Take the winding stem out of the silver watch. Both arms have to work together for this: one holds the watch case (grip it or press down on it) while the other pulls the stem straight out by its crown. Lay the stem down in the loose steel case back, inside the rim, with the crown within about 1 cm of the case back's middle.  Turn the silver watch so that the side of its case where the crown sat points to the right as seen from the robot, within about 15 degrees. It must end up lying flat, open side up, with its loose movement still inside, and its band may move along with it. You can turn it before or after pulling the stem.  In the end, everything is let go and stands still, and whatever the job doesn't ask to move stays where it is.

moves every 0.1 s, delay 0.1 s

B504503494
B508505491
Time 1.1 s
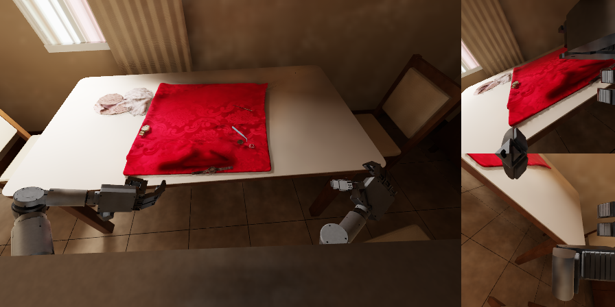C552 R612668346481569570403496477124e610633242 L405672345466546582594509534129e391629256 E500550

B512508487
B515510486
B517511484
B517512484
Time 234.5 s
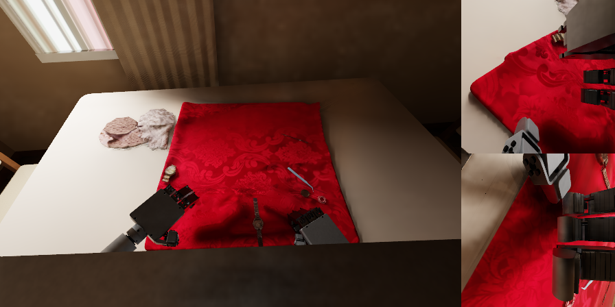C551 R556681303472593522501523403000e636622220 L457658307493600503522499598084e435613196 E500550

R500500501500483499500
R500500500501483500500
R500502501501484500500
R500502501501484499500
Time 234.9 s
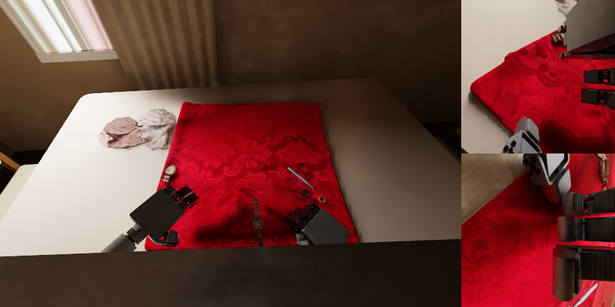C551 R555681303467593515525524406000e645619234 L457658307493600503522499598084e435613196 E500550

R501501501501484499500
R501501501500486499500
R501500501500489499500
R501500500501495499500
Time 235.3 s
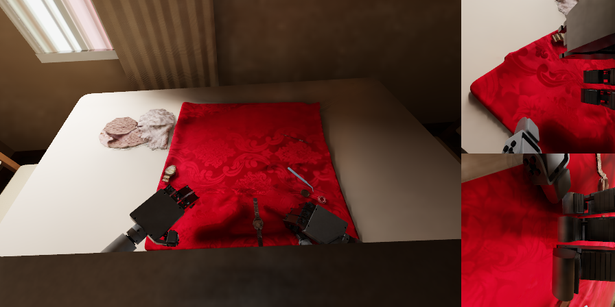C551 R555681303466594508543524413000e649616244 L457658307493600503522499598084e435613196 E500550

hold
hold
R501502500
hold
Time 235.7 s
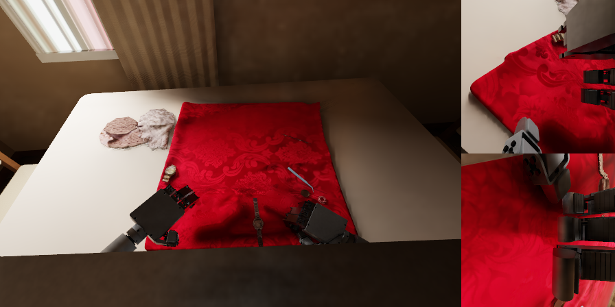C551 R556681304466594509544524414000e650616247 L457658307493600503522499598084e435613196 E500550

hold
hold
hold
R500499500
R500498500
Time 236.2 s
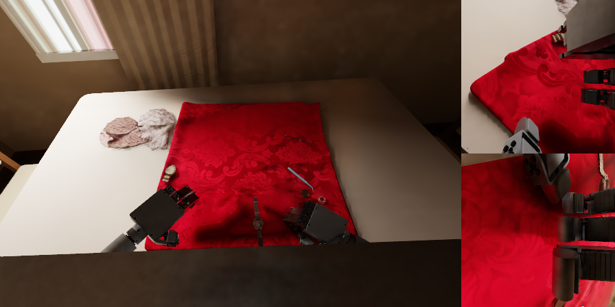C551 R555681304466594509544525414000e650615247 L457658307493600503522499598084e435613196 E500550

R500497500
R500496500
R500497499499504500500
R500497499499508500500
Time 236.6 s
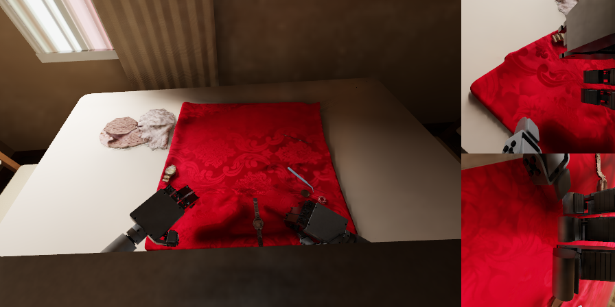C551 R555680304467594510543524413000e650615245 L457658307493600503522499598084e435613196 E500550

R499498498499505501500
hold
hold
hold
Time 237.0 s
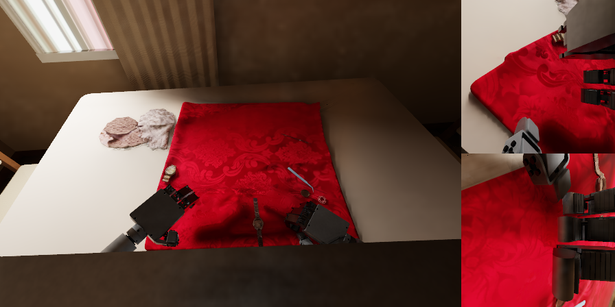C551 R555679303467594510539523411000e650616240 L457658307493600503522499598084e435613196 E500550

R501498500500505499500
R501496500500510499500
R501498499500511500514
R500500498499511500509
R500499499499511499510
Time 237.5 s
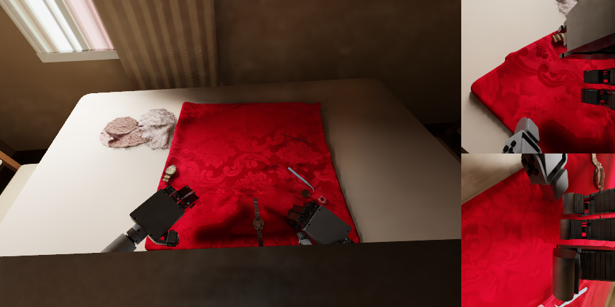C551 R556678304471594517525524406009e647617232 L457658307493600503522499598084e435613196 E500550

R500498498500512499506
R500499498500507500500e488504479
hold
hold
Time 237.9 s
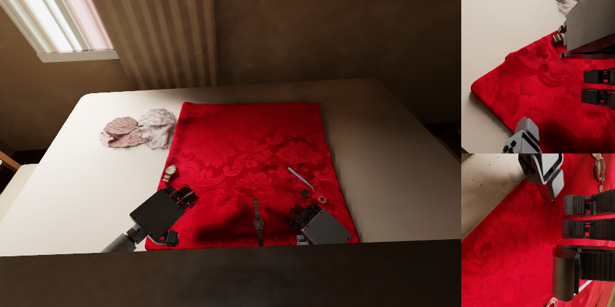C551 R556678302473595519515523404013e643619224 L457658307493600503522499598084e435613196 E500550

hold
hold
R500500501500507501495
R499501501500514501495
R498502499499516501490
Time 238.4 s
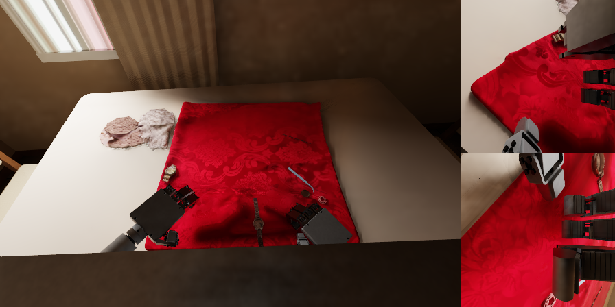C551 R556678304476594522506524403007e639621219 L457658307493600503522499598084e435613196 E500550

R498501500499516501492
R499501500500515502500
R499501500500515502500
R499502501500516501500
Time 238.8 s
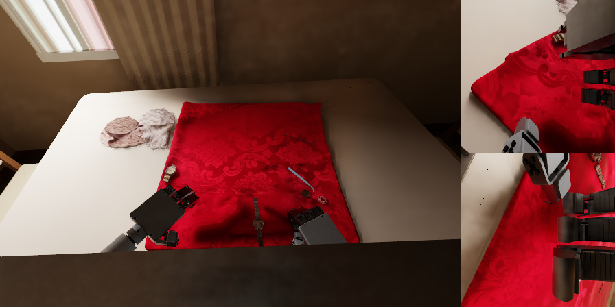C551 R555678303480594528483524404000e625623209 L457658307493600503522499598084e435613196 E500550

R499501501500516501500
R499501500500516501500
R498501500500516501500
R498501501500516501500
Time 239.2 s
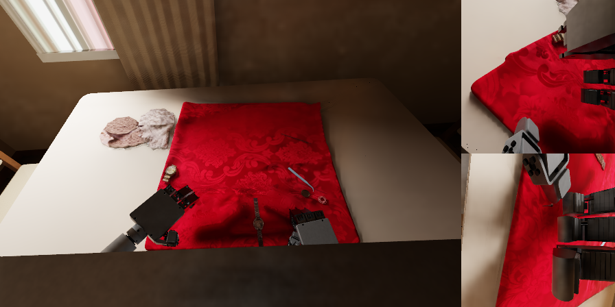C551 R555679304486594532460524411000e609624204 L457658307493600503522499598084e435613196 E500550

R499501501500516501500
R499501501500509501500
hold
hold
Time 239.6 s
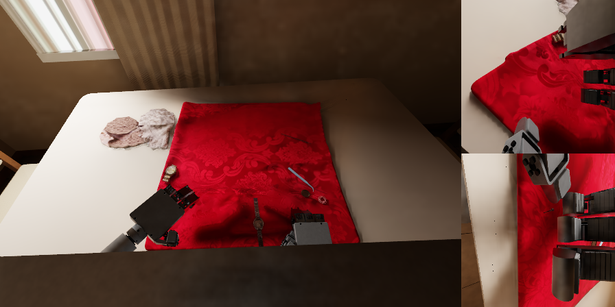C551 R554679304490594533448523418000e599624203 L457658307493600503522499598084e435613196 E500550

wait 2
R501500499
R502501499
R503501499
R502501499500501500500
R502501499
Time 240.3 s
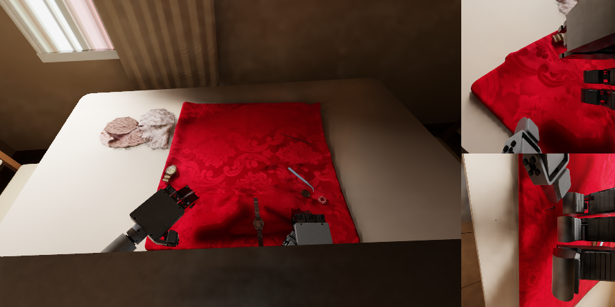C551 R555679304490594534448524418000e599624203 L457658307493600503522499598084e435613196 E500550

R502501499
R502501499
R503501499500501499500
R502501499
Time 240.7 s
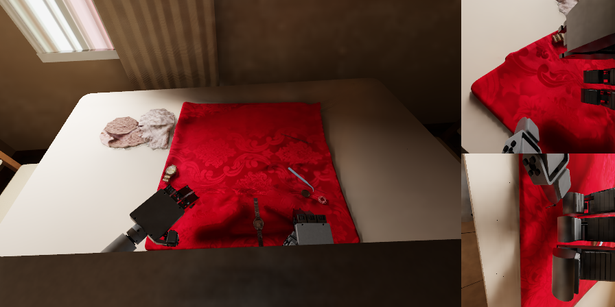C551 R556680303491594534447524419000e599624203 L457658307493600503522499598084e435613196 E500550

hold
hold
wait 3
R500503499
R500505499
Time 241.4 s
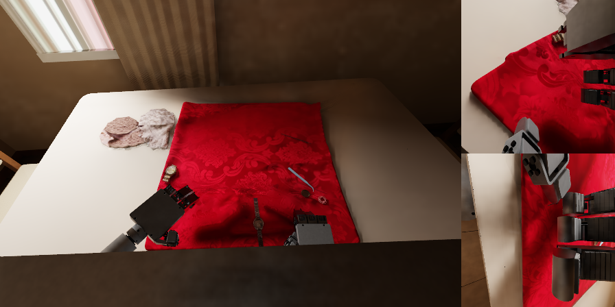C551 R556680303491594533447524419000e599624203 L457658307493600503522499598084e435613196 E500550

R500505500
R499503500
hold
hold
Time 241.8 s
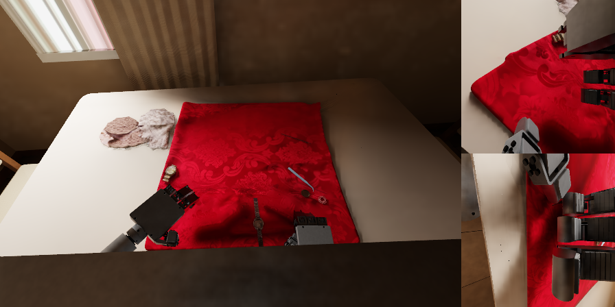C551 R556681302491593534446524419000e599625203 L457658307493600503522499598084e435613196 E500550

R500501500
R500500500
hold
hold
hold
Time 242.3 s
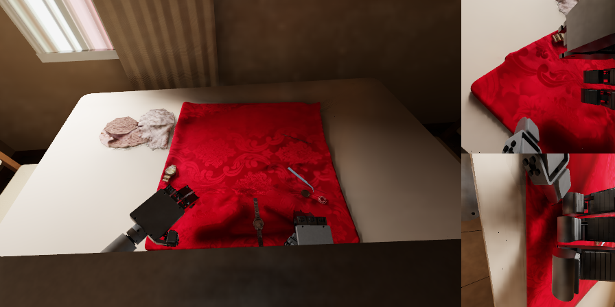C551 R556681303491594534446524419000e600625203 L457658307493600503522499598084e435613196 E500550

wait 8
R500501500500497500500
R500501500500494501500
R500500500500493500500
R500500500500493499500
R501500500500492500500
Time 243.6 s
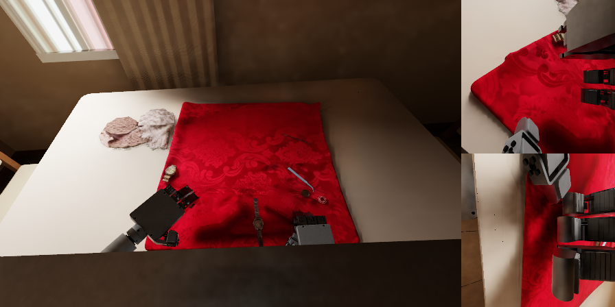C551 R556681303487594533454524414000e605625203 L457658307493600503522499598084e435613196 E500550

R501500500500492500500
R500501500500493500500
R500501500500493500500
R500501500500492499500
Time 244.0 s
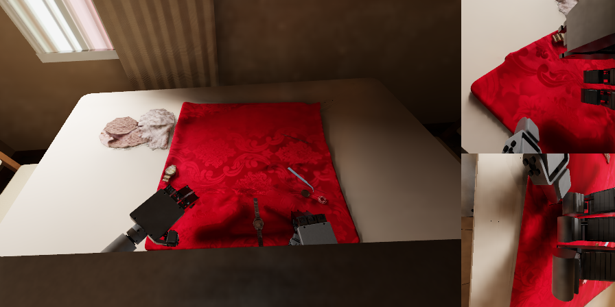C551 R556681303483593531464524410000e612625205 L457658307493600503522499598084e435613196 E500550

R500501500500492499500
R501500500500496499500
hold
hold
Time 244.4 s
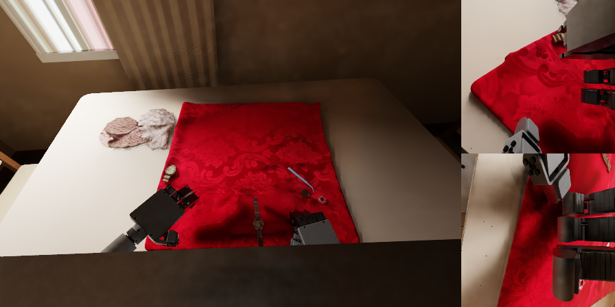C551 R556681303482594530470524408000e617625206 L457658307493600503522499598084e435613196 E500550

hold
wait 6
R500499500
R500498500
R500496500
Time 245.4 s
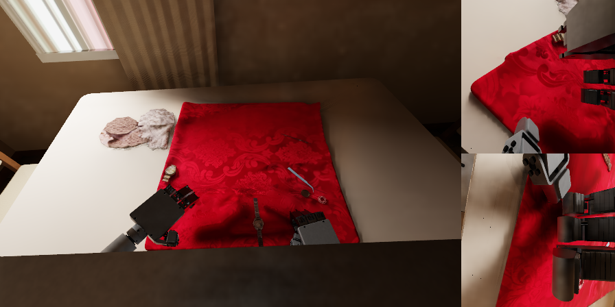C551 R556681303482594530471524408000e617624206 L457658307493600503522499598085e435613196 E500550

R500494500
R499494499500494500500
R498494497500487500500
R499497497500487500514
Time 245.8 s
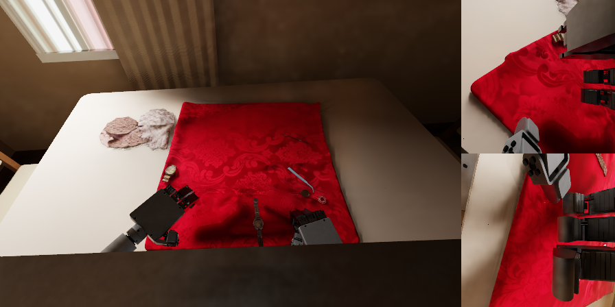C551 R557679302480594528479523405000e622623207 L457658307493600503522499598085e435613196 E500550

R500499498500489499509
R500499498500490499500
R500499499500494500500
R499499499500494500509
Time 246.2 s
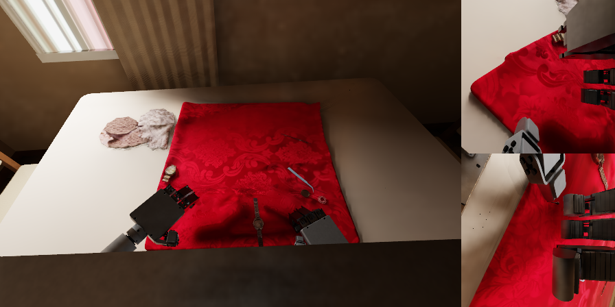C551 R557679301477594525492523403008e632622212 L457658307493600503522499598085e435613196 E500550

R498498498500491499510
R499498498500490499505
R500499498500490500500
R500499498500490499500
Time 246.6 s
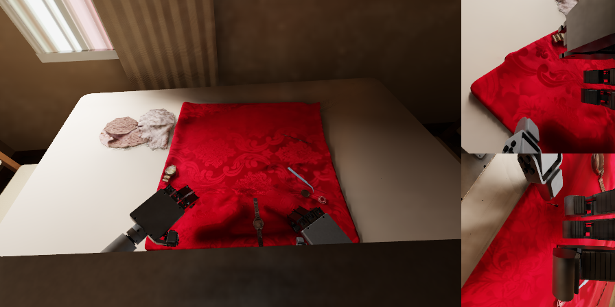C551 R556678301474594521505523403015e639620217 L457658307493600503522499598085e435613196 E500550

R499499498500490499500
R499499499500494500500
hold
hold
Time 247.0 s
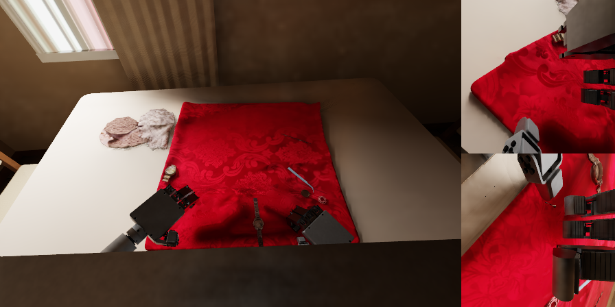C551 R556677301473594519514523404015e642619221 L457658307493600503522499598085e435613195 E500550

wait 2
R500500501501507500493
R501501502501515500493
R500502502500517502491
R500501502500516502492
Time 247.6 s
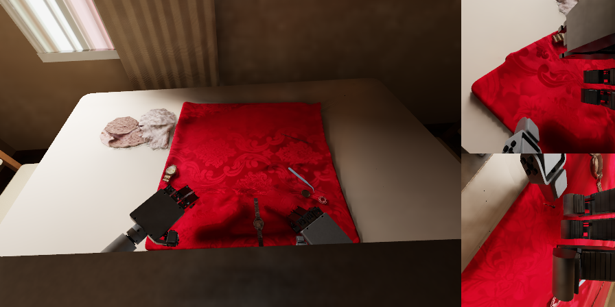C551 R556677301476594524498525403000e636621215 L457658307493600503522499598085e435613196 E500550

R500501501500509501500
R500501501500509501500
R501501502500512500500
R500500502500510501500
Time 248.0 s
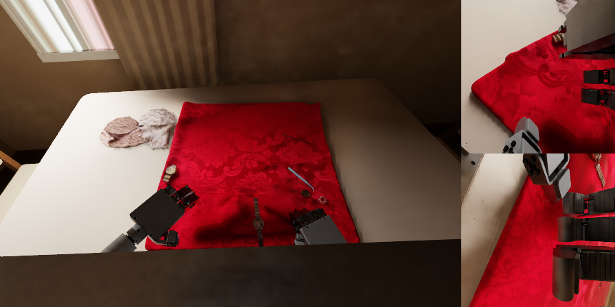C551 R556678302480594528482525405000e625623208 L457658307493600503522499598085e435613196 E500550

R500501502500510501500
R501501502500513500500
R500501501500510501500
R500501501500510501500
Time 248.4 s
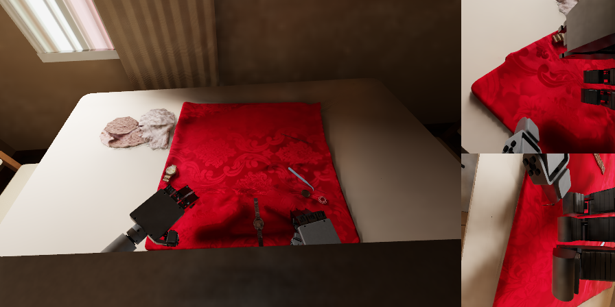C551 R556678303483593531467525409000e614624204 L457658307493600503522499598085e435613196 E500550

R501501502500513501500
R500500502500510501500
R500501501500504500500
R500502501
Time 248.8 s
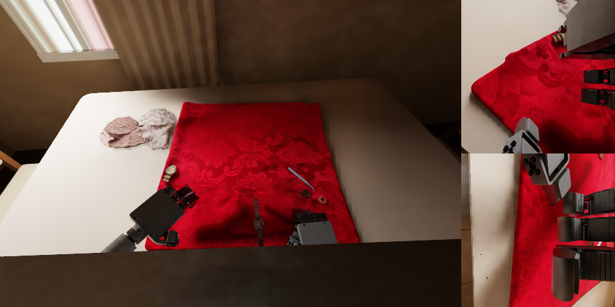C551 R556678303487593533455524414000e606624202 L457658307493600503522499598085e435613196 E500550

R500503500
R500502500
hold
hold
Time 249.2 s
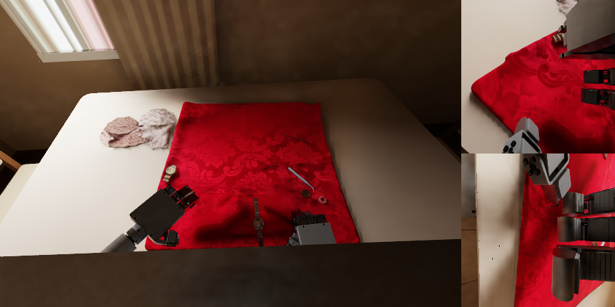C551 R556680303487594533456524414000e606624203 L457658307493600503522499598085e435613196 E500550

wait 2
R500501501
R501503501
R501505502500501501500
R500505501
R500506501
R500504500
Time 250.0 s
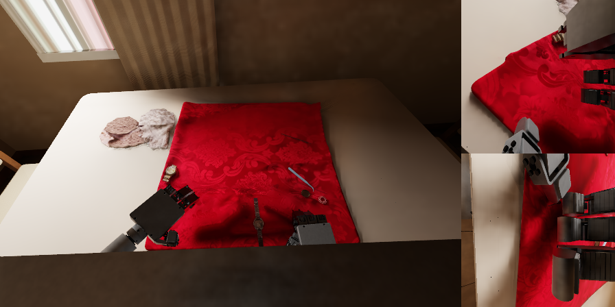C551 R556681303486593534454524414000e605625204 L457658307493600503522499598085e435613196 E500550

hold
R500506500
R500508500
R501503501
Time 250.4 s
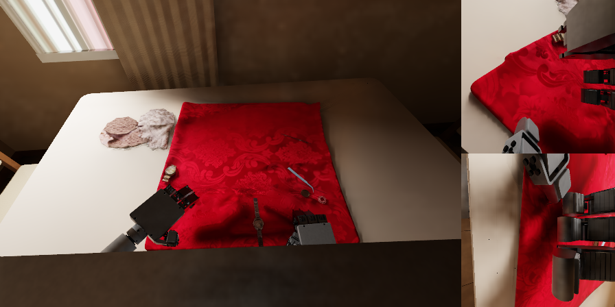C551 R557681304486593534454525415000e605625204 L457658307493600503522499598085e435613196 E500550

R500502500
R500500499
hold
R500500500
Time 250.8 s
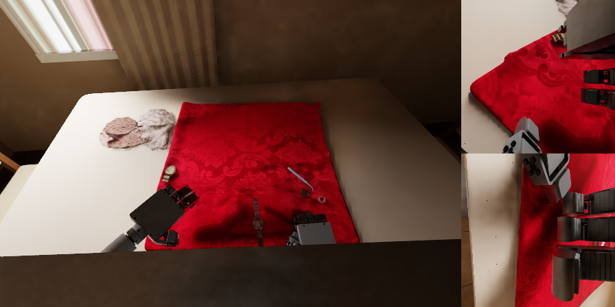C551 R556681304486593534454524415000e605625204 L457658307493600503522499598085e435613196 E500550

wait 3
R500501500
hold
R500501500
hold
hold
R500501500500497499500
R500501499500494499500
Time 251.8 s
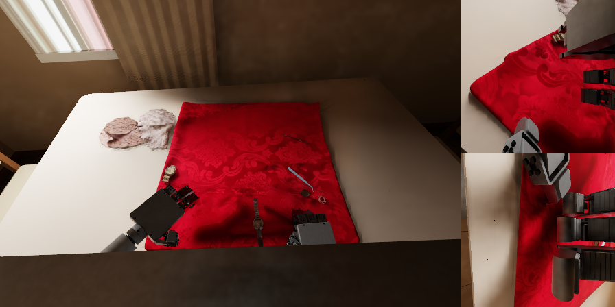C551 R556681304486593534455524414000e606625205 L457658307493600503522499598085e435613196 E500550

R500501499500493499500
R500501499500493499500
R500501499500493499500
R500501499500493500500
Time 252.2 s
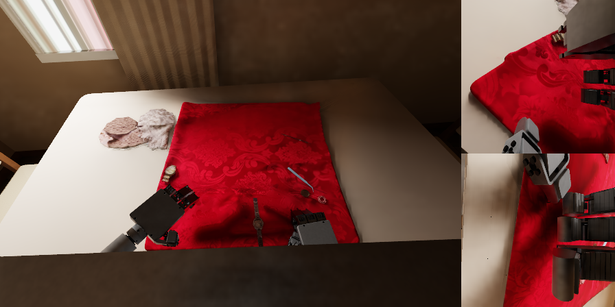C551 R556681304483593532465525410000e613625206 L457658307493600503522499598085e435613196 E500550

R500502499499493500500
R500501499500493499500
R500501499500493499500
R501501500500493500500
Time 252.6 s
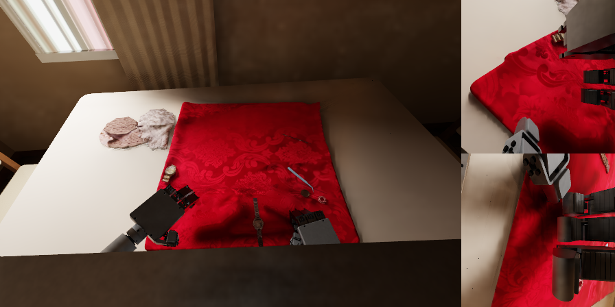C551 R556681304480593530475525406000e619625208 L457658307493600503522499598085e435613196 E500550

R501501499500493500500
R501501499500493499500
R501501500500496499500
hold
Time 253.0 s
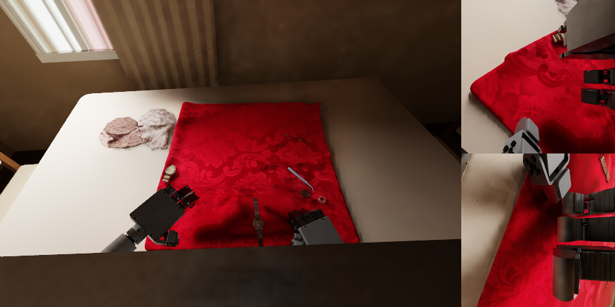C551 R556681303477593528483524405000e624624210 L457658307493600503522499598085e435613196 E500550

hold
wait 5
R500500500
hold
hold
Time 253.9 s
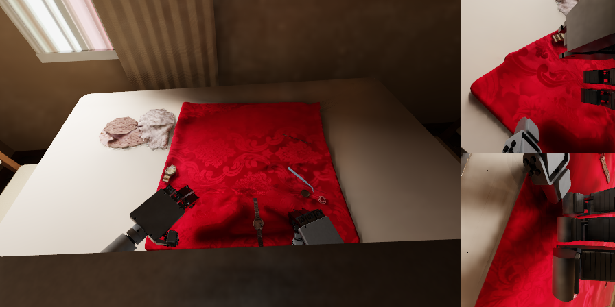C551 R556681303478593528483525405000e625624210 L457658307493600503522499598085e435613196 E500550

hold
R500501499499501500500
R500501499498502500500
R501501498498502499500
R501501497498502499500
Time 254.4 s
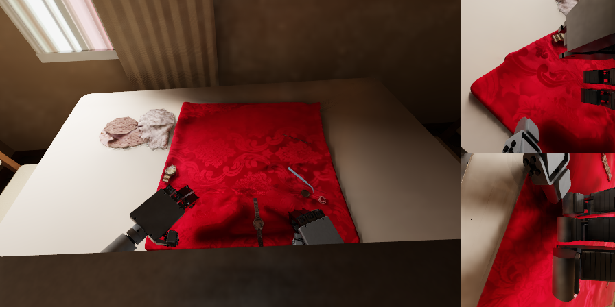C551 R556681303479594527481523405000e624624209 L457658307493600503522499598085e435613196 E500550

R500500496
R500502496
R501502496
R501500496
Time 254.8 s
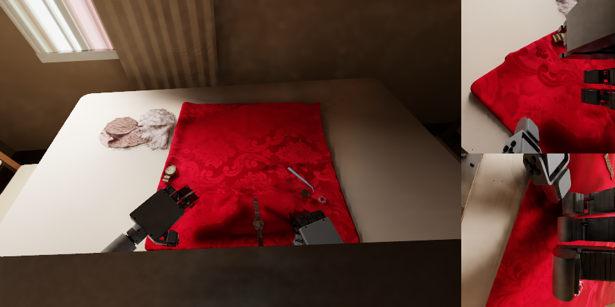C551 R557681302480594527480522405000e624623208 L457658307493600503522499598085e435613195 E500550

R500500497
R500500497
R501500496
R501501496
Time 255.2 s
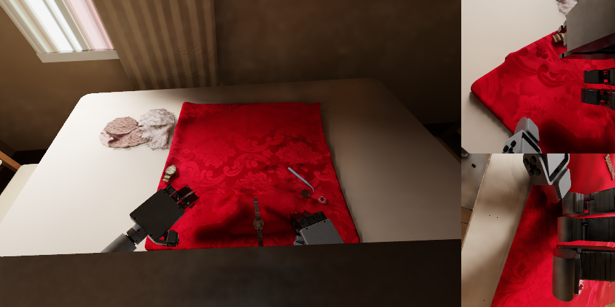C551 R557681301480594526480522405000e624623207 L457658307493600503522499598085e435613196 E500550

R500500497
R500500497
R500500497
R500501498
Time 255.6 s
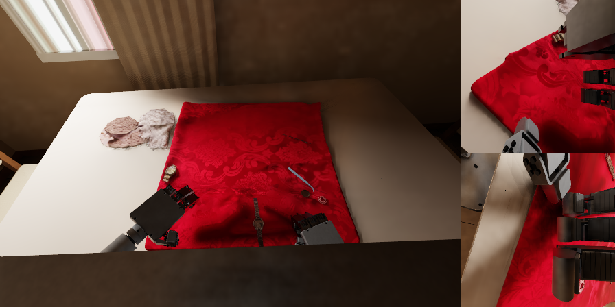C551 R558681300480594526480522405000e624622206 L457658307493600503522499598085e435613196 E500550

R501500498
R501500498
R500500497
R500500497
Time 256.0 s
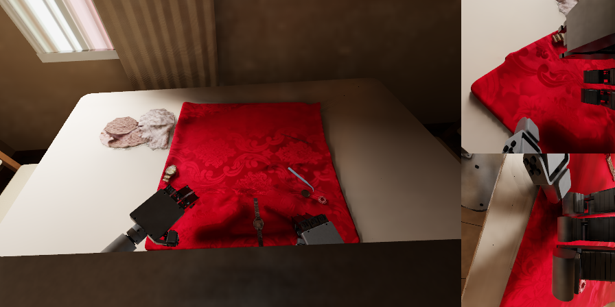C551 R558681299480594526480522405000e625622206 L457658307493600503522499598085e435613196 E500550

R500501498
R500501498
R500500497
R500500497
